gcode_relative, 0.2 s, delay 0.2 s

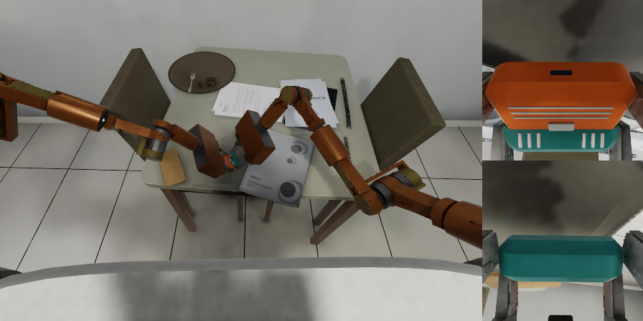R 516 10 75, -15 51 -85, -96 -29 0, 59. L 506 46 65, 15 -52 -84, 96 28 -1, 59. Base. Head 0 56. Camera 76 3 736, 55 -1 -84, -2 -100 0

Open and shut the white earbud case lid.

T1 G91 G1 X-0.1 Y0.0 Z-3.7 A8.1 B2.4 C0.1 S56.6
T2 G91 G1 X0.0 Y0.0 Z0.0 A0.0 B0.0 C0.0 S18.2
